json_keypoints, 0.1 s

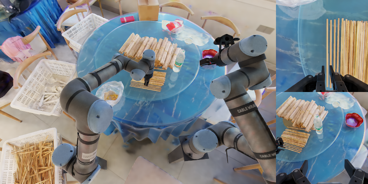R 370 -450 417, 47 2 -88, -2 -100 -3, 88. L 466 -125 116, -1 0 -100, 95 -30 -1, 16. Camera -139 -17 1063, 50 -3 -87, -9 -100 -2
{"right": {"points": [312.8, -452.3, 522.5, 370.4, -396.6, 418.1, 368.7, -504.2, 415.3]}, "left": {"points": [466.7, -125.0, 236.4, 483.0, -129.9, 116.2, 448.9, -119.2, 116.5]}}

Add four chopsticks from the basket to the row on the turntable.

{"left": {"points": [447.7, -118.8, 302.4, 484.7, -129.9, 182.4, 410.8, -106.6, 182.4]}}
